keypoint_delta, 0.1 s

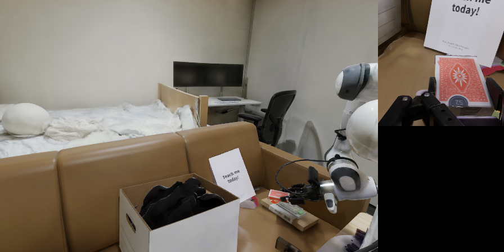R 484 569 803, -73 49 48, 53 -5 85, 66. Camera 736, 1 27 96, 100 -3 0

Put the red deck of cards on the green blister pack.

R531517509524480563494487488
